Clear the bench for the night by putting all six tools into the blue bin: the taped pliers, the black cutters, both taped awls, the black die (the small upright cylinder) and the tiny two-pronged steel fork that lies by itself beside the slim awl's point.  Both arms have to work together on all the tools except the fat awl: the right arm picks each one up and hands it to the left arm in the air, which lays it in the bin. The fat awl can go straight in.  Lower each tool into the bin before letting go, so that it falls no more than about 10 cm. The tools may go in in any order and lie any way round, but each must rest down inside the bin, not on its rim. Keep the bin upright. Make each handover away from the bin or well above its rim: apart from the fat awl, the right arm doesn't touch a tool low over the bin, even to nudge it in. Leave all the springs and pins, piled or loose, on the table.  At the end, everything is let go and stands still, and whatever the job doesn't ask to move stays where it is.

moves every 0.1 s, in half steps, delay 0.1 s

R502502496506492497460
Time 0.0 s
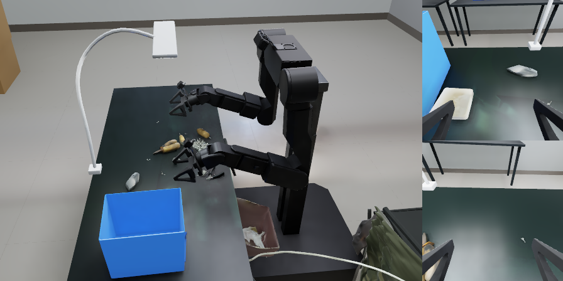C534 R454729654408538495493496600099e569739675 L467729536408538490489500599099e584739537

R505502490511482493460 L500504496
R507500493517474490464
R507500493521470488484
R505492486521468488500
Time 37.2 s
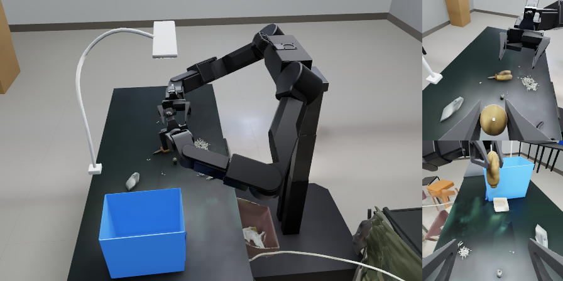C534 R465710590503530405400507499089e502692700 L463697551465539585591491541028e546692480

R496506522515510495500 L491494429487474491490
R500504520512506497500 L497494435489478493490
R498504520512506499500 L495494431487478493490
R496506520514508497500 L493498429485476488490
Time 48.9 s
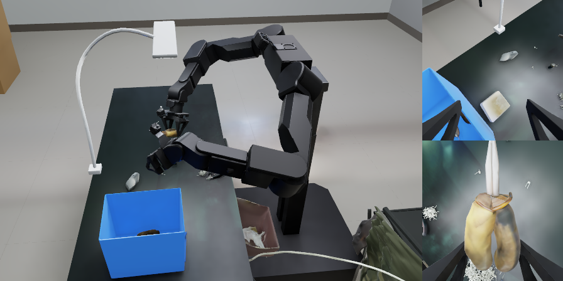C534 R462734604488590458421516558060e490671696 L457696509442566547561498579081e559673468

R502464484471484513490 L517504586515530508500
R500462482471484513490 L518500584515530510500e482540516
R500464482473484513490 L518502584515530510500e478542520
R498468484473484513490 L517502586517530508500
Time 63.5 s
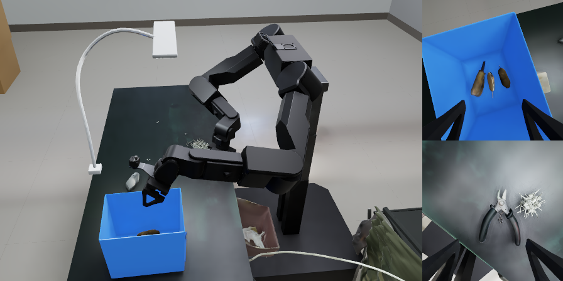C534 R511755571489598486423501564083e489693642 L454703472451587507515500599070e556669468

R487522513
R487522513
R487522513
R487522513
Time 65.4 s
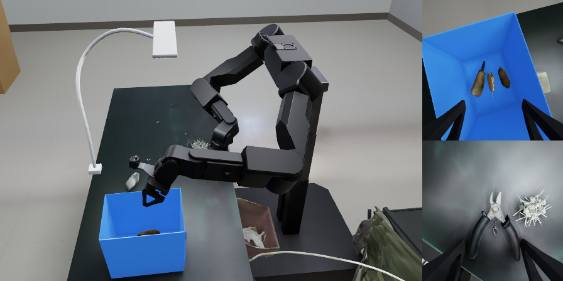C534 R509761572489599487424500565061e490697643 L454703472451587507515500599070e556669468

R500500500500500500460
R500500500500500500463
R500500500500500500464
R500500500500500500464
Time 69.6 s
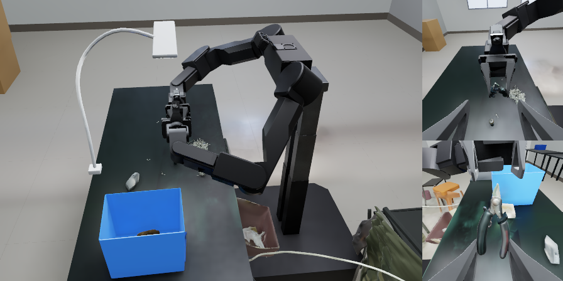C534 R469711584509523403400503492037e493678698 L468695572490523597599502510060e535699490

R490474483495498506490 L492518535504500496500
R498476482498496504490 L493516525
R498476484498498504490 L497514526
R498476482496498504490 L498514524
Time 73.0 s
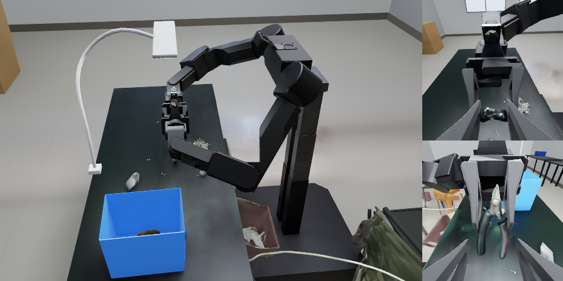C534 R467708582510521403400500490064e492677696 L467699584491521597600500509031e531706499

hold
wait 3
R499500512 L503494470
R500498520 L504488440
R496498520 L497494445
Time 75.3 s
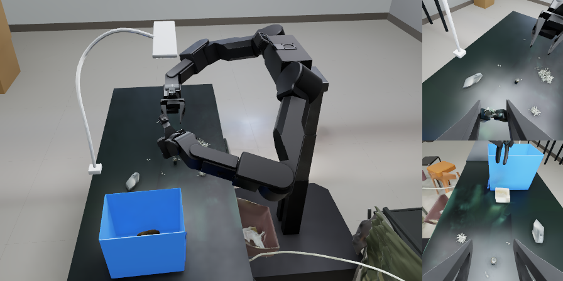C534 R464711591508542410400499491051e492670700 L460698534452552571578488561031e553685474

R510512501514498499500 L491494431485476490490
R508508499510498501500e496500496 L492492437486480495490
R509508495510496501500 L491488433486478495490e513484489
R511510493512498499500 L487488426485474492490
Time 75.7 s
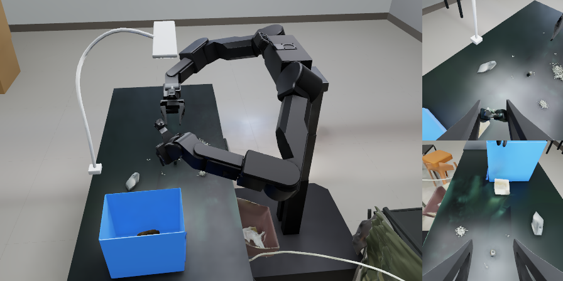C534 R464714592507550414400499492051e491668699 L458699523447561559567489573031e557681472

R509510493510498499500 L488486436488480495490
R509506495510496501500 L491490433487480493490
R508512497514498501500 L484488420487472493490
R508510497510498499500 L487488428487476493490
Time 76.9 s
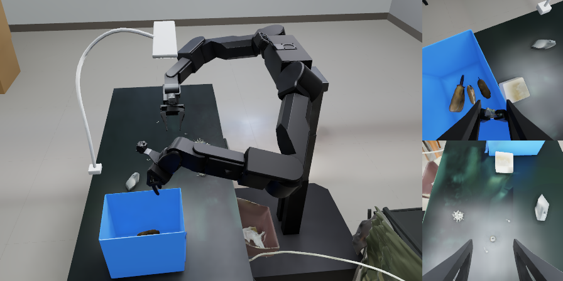C534 R464720590506570429400499491051e487665693 L454703488445582518528498596031e557675469

R506510499512498501500 L505528430493480485490
R506512499512498499500 L502534440495482485490
R504514496514500499500 L502546444495482485490
R504510496512500499500 L500538456499486490490
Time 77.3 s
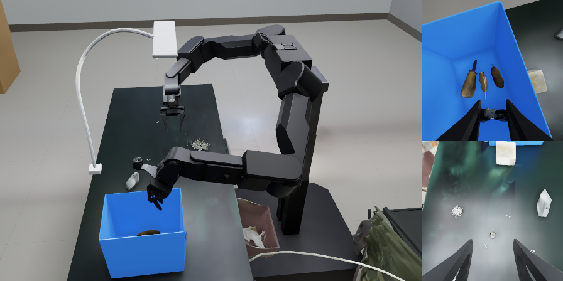C534 R464721590505576435400499491051e486664691 L455710477453588508516500599031e556675469

R504512498512498499500 L496548476499490490490
R502516500516498502500e494502483 L494558481499492490490
R500518500518500502500e492502479 L493572489501494490490e475510510
R502518496516500500500 L493574491499494490490
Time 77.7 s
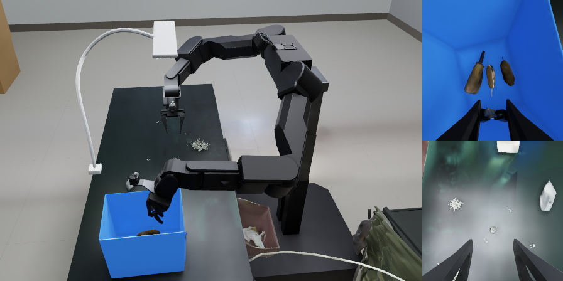C534 R464724590505583444401499490051e484663687 L455721472458591504510500600031e554677471

R502520498518500500500 L495570491499496490490
R500518498518500500500 L488564495501496494490
R500518498518500500500 L490564495499496492490
R500520500520500502500 L495566493499496490490
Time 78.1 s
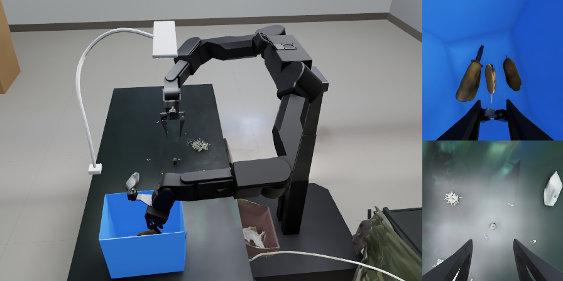C534 R463727589504589454400500490051e482662682 L453734472463593503508500600031e549680473

R500522500520500502500 L497540494501496494490
R502522498518500500500 L497512494
R500524498518500500500 L497494492498498502522
R500528500518500502500 L497494490498498502522
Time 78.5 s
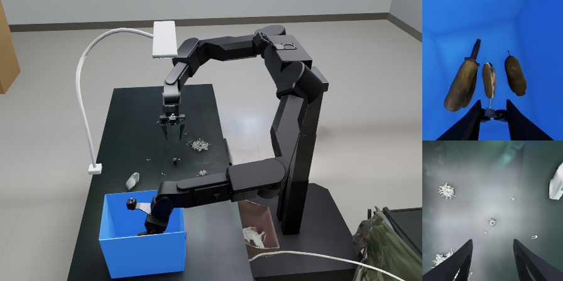C534 R463731589503594466400500490051e480661676 L453742472466594503507499600031e546682475

R500530500518500502500 L499494492498500500521
R500532500520500500500 L499494492
R498536498518500500500 L499464492500500504500
R498538496516500502500e497520468 L500440496499502508500
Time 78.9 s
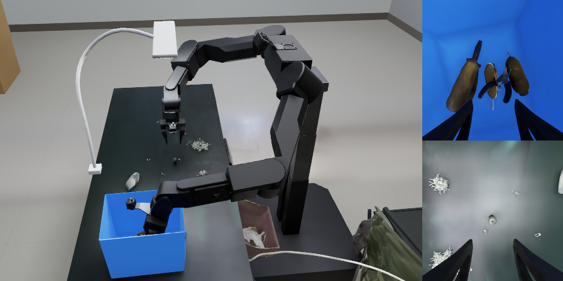C534 R463736588502597478401500490051e479662670 L453741472466594503507499600052e547682475

R500536500512500501500e500524478 L500418498501506512500
R506540501506502497500 L502410498501506514500
R510540501504502496500 L500414502501506512500
R508538501 L499414506501508512500
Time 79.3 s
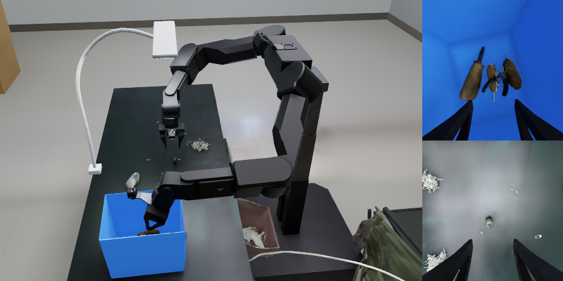C534 R462740587500599484400499490051e479664665 L454729471461592505509499600052e551678472

R510534501 L498418504499506512500
R512536503 L500424502499504512500
R512532505 L500440502501504510500
R512530503 L502452502499504506500
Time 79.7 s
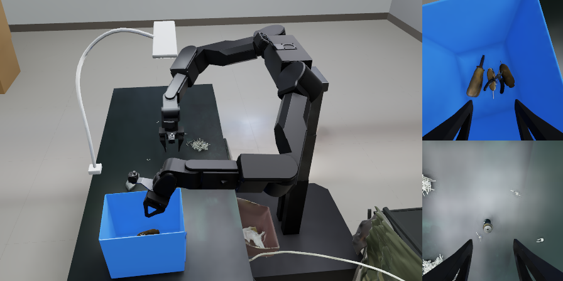C534 R461744587500599485400498491051e479666664 L453715472455589506512499599052e554674470

R512528503 L502460500499504506500
R514528503 L500460502501504506500
R514528505 L500466498
R514526505 L500470498499500506500
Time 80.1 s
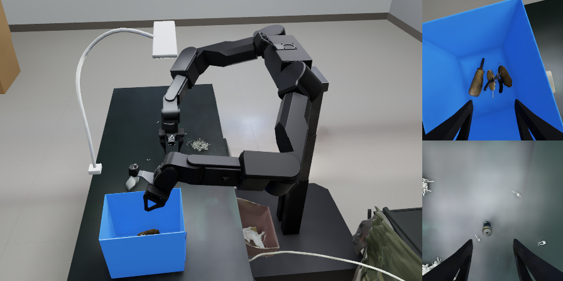C534 R461746586500599485400498491051e479667663 L454710472454588507514499599052e555672469

R512524505 L500472500
R512522503 L504474500
R512522503 L502478500500502502500
R514522505 L500474500e507478493
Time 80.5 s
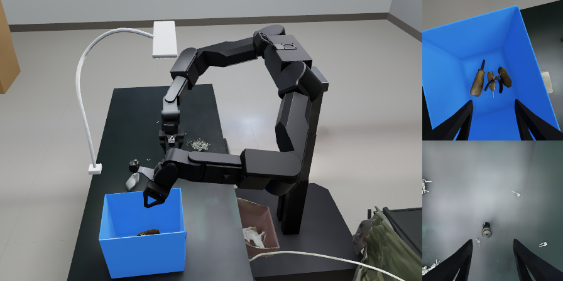C534 R461747586500599485400498491051e479668663 L454707472452588507514500599052e555671469

R514522505 L500480498e507480493
R514520505 L504488496
R514518505
R514518505
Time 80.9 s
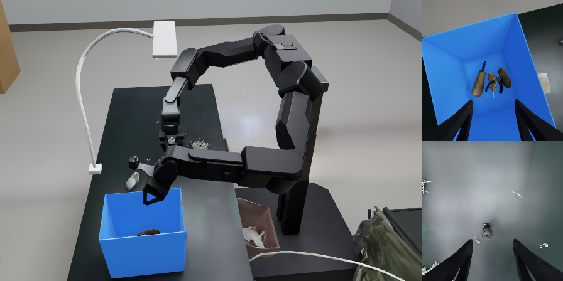C534 R461747586500599485400498491051e479668662 L454704472451587507514500599052e556669468

R514518505
R510514503
R504506502
hold
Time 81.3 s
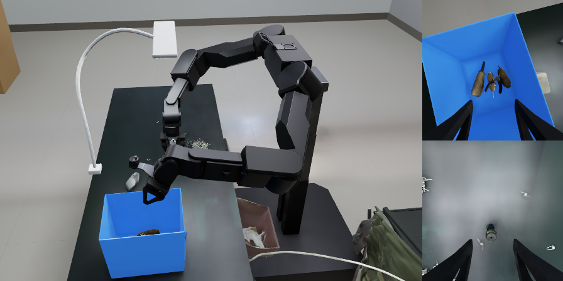C534 R463749587501599485400500491051e479669662 L454704472451587507515500599052e556669468

hold
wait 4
R502508504
R503516506
R505524507
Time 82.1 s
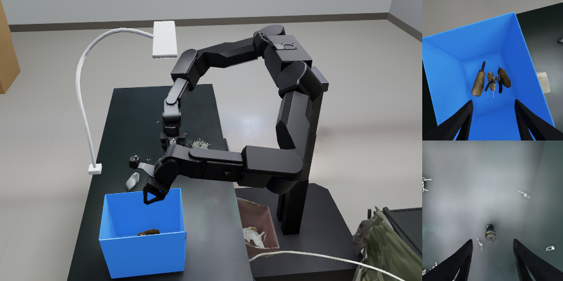C534 R463750587501599485400499491051e479670662 L454703472451587507515500599052e556669468

R503524506
R499520506
R500514500
R502514498
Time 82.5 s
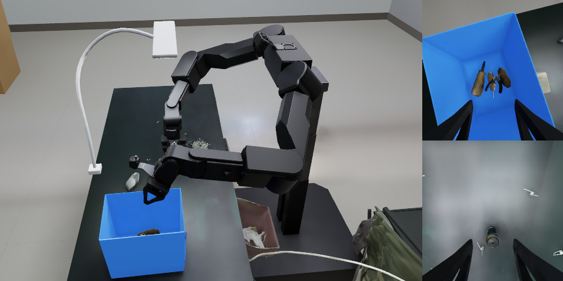C534 R463754588501599485400499491051e480672662 L454703472451587507515500599052e556669468

R503516494
R503516494
R502510496
R502504498
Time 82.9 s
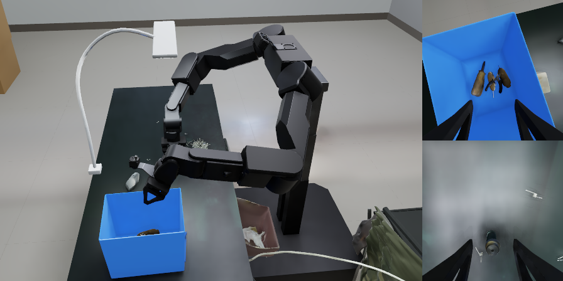C534 R463757587501599486400500491051e480673661 L454703472451587507515500599052e556669468

hold
hold
R502500498500498500460
R502500498500498500460
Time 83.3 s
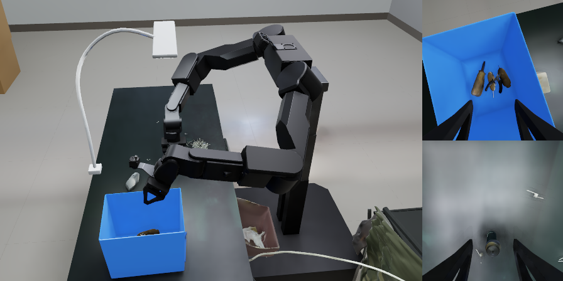C534 R463757587501599486400500491045e480673661 L454703472451587507515500599052e556669468

R502500500500500500462
R500500500500500500482
R502500500500500498484
R500500500500500500484
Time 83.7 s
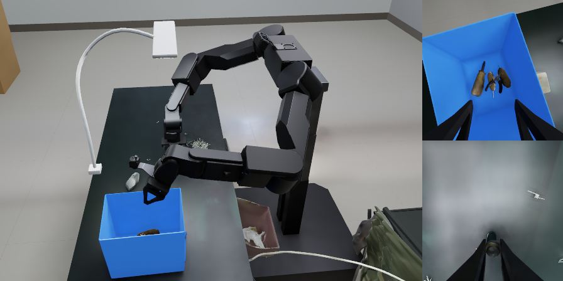C534 R463757587501599486400500490017e480673661 L454703472451587507515500599052e556669468

R498500500500500500484
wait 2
R500472500 L500496524503510508490
R500446500 L499492550505518513490
R498420498494500501490 L505492567503524512494
R484402498490500503490 L502490575504528517500
R479416510492502503490 L504490563505522515500
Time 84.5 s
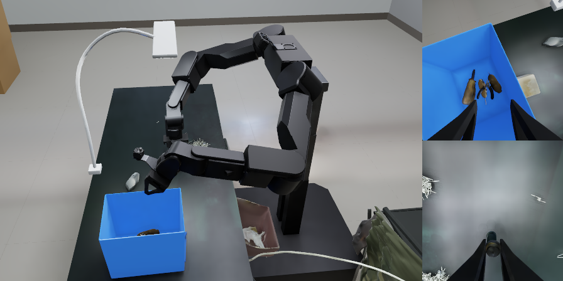C534 R466750586503599486401502489017e480671662 L453701482445582517527499596041e558669468

R485430511484502502490e503480555 L506492559505520513500
R495434508472500499490e509492565 L505488567507524515500
R495442512474502499490 L506490561507522511500
R496458518476502498490 L508492561509522511500
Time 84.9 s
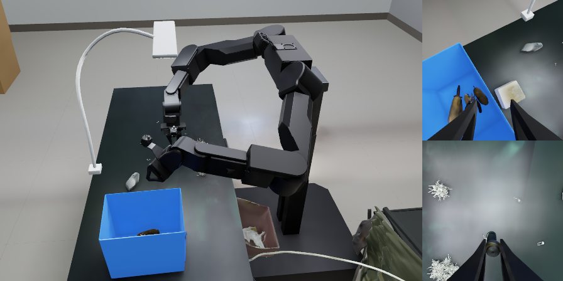C534 R464737586503596473401500490017e480666670 L454699495441575529542498591041e559671468

R501458508472500497490 L507492571511524513500
R499464510476502498490 L508498563509520511500
R499468514476502498490 L507496565511522511500
R503466512472502497490 L508496577515526512500
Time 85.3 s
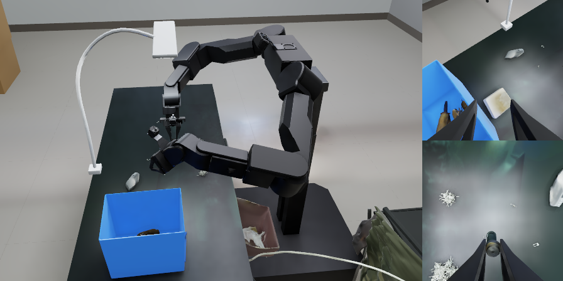C534 R464731586504590457401500490017e482666678 L456697506440569542555498583041e560672468

R501468514476502498490 L507498567513522509500e489534511
R498468516476502500490 L509500567513522509500e489536513
R499462512472502499490 L511496573517524510500
R501468514478502498490 L510498563515522508500
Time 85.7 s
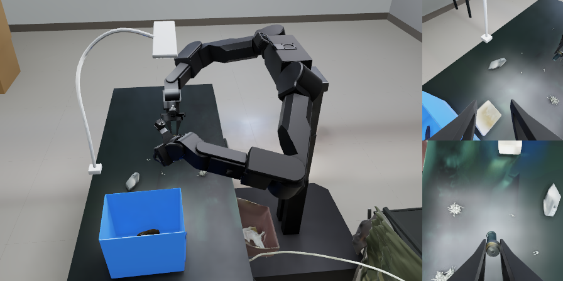C534 R465725586506581441401500490017e484668685 L458696518444560557568496573041e558676469

R496468516478502498490 L510498563513522509500
R499462510472502497490e522522540 L511500569515524510500
R497468514478502500490e522520536 L510500561513520507500
R496470518476504500490 L509500565515520508500
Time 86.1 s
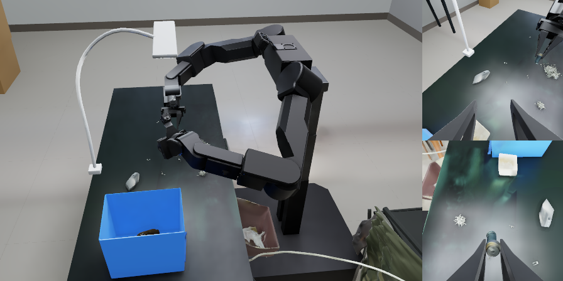C534 R465719586508569428401501489017e487670691 L461694530450551570579495560041e556680471

R497462514472502499490 L513498572517524510500
R496466516478502500490 L511502565516522506500
R494470518478502500490 L510502563514522505500
R499462514472502497490 L511500567515524510500
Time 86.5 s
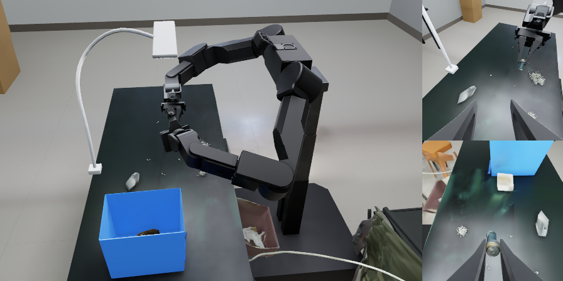C534 R466713586509556417401500489017e490673695 L464693542459541582588495547041e552685475

R496472516478504498490 L504500559513518507500
R496472518480504500490 L504504561514518505500
R499464514474502499490 L505502565515522508500
R499466514478502500490 L501502564513520507500
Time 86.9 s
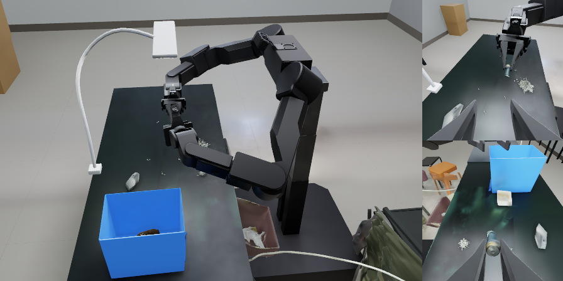C534 R466707586510540409401501490017e493676698 L467692554470531590595497532041e547690479

R494472518480502500490 L497504568516518506500
R496468516476502500490 L495504568517518508500e459546552
R492470517478504498490 L493508570516516506500
R492472519480504498490 L489510571518514504500
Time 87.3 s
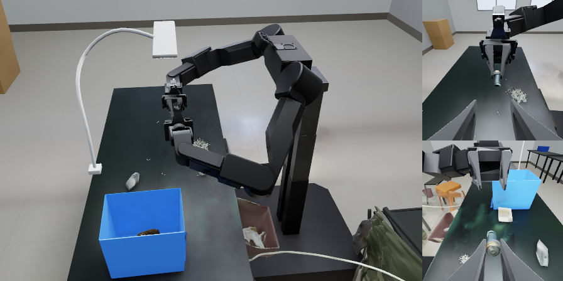C534 R467701586511523403401500489017e495679700 L469693567483520596598500518041e540697487

R490472519480504500490e519522514 L488514561516512502500
R490478517484504500490e517522512 L485514553516508500500
R491490513490504499490 L487512547508504499500
R493494509 L486508537
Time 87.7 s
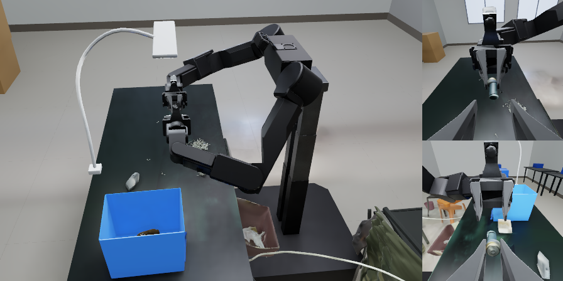C534 R467697588511511401401501489017e497683701 L468695579491511599600501509041e534704496

R491494509 L491506527
R491494509 L495504526
R493494507 L496506524
R493494507 L497506526
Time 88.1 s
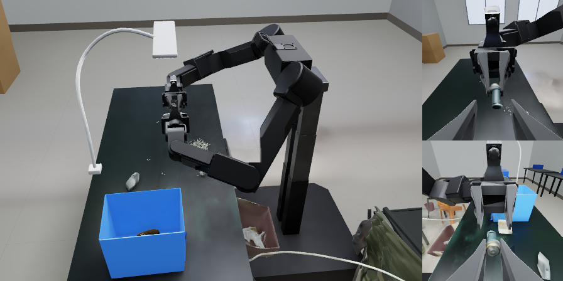C534 R467697588511510401401500489017e498684701 L467695583491511599600500509041e532706499

R495496508 L498504524
R495498508 L500504522
R495498506 L500506522
R498500504 L501506526
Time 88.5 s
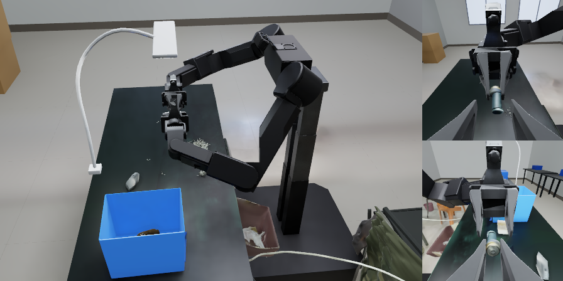C534 R466696588510510401401500490017e498684701 L466696586490510599600500510041e531707501

L502504520
L503504514
L503506508
L503506508
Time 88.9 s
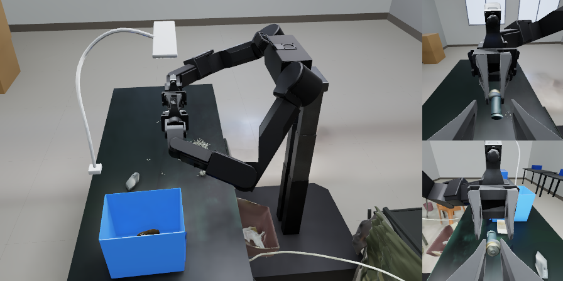C534 R466696589510510401400500490017e498683702 L466696588490510599600500510041e530708502

L503506508
L503506508
L501504508
L500500504
L500500502
hold
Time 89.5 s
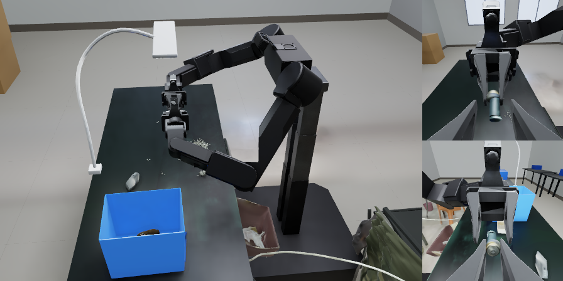C534 R466696589510510401400500490017e498683702 L466696589491510599600500509041e530708503

hold
L500506496
L501510494
L499510494
L497506494
L495502493
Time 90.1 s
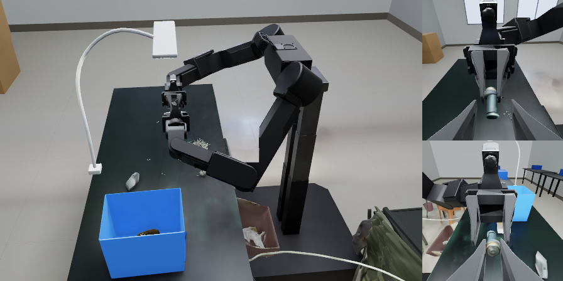C534 R466696589510510401400500490017e498683702 L467698589492511599600500508041e531709503

L494500495
L494500495
L494500495
L496500498
hold
